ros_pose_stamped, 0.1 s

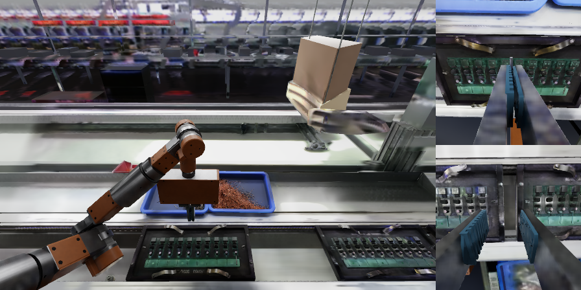R 394 -682 111, 26 0 -96, 0 -100 0, 33. L 467 79 102, 0 3 -100, 1 -100 -3, 1. Base. Camera 53 2 607, 85 -1 -53, -1 -100 0
right_pose: {position: {x: 0.3940, y: -0.6817, z: 0.1114}, orientation: {x: 0.991, y: -0.001, z: 0.133, w: 0.002}}
right_gripper: {position: 0.0333}
left_pose: {position: {x: 0.4670, y: 0.0789, z: 0.1022}, orientation: {x: -1.000, y: -0.004, z: -0.001, w: 0.014}}
left_gripper: {position: 0.0013}
base: {forward: 0.0000, left: 0.0000, turn_left: 0.000}

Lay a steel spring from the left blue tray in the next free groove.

right_pose: {position: {x: 0.3940, y: -0.6817, z: 0.1113}, orientation: {x: 0.991, y: -0.001, z: 0.133, w: 0.002}}
right_gripper: {position: 0.0335}
left_pose: {position: {x: 0.4284, y: 0.0351, z: 0.0582}, orientation: {x: -1.000, y: -0.002, z: -0.002, w: 0.015}}
left_gripper: {position: 0.0000}
base: {forward: -0.0001, left: 0.0002, turn_left: -0.001}
